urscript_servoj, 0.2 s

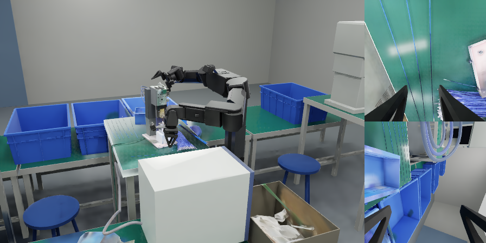R joints -64 67 46 -142 -33 25 82, 364 -239 240, 93 1 -37, 37 0 93, 99. L joints 77 -56 -81 103 82 34 -86, 444 307 65, 8 0 -100, -19 -98 -2, 45. Camera 891 1754 739, -32 -88 -34, -94 34 0
servoj([-1.1147, 1.1679, 0.8059, -2.4838, -0.5739, 0.4303, 1.4241]) # right
rq_move(2) # right
servoj([1.3423, -0.9858, -1.4161, 1.7965, 1.4230, 0.6001, -1.4967]) # left
rq_move(139) # left

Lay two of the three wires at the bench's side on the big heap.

servoj([1.3502, -0.9574, -1.4355, 1.7518, 1.4383, 0.6212, -1.5089]) # left
rq_move(136) # left
